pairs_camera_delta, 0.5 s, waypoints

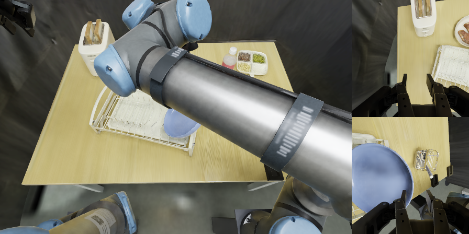R 79 -61 591, 53 53 67, 81 -7 -59, 39. L -401 -226 468, -17 22 96, 98 7 16, 38. Camera 745, 0 -48 -88

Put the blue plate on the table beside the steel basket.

R: position x=-1 y=+5 z=+6 rotation rx=+0.7 ry=-0.8 rz=+1.0 grip=+1 | L: position x=+0 y=+0 z=+0 grip=+1
